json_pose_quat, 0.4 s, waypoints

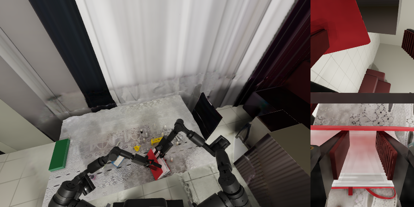R 357 -36 124, -23 49 -84, 91 42 -1, 34. L 258 -61 155, -26 -88 -41, -11 -39 91, 86. Camera -74 -48 1244, 68 0 -73, -4 -100 -3
{"right": {"position": [0.357, -0.036, 0.124], "rotation": [0.238, -0.517, -0.809, -0.148], "gripper": 0.034}, "left": {"position": [0.258, -0.061, 0.155], "rotation": [0.539, 0.830, -0.120, -0.080], "gripper": 0.086}}

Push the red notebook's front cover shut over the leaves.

{"right": {"position": [0.366, -0.047, 0.113], "rotation": [0.238, -0.516, -0.809, -0.148], "gripper": 0.036}, "left": {"position": [0.262, -0.059, 0.153], "rotation": [0.512, 0.845, -0.132, -0.077]}}
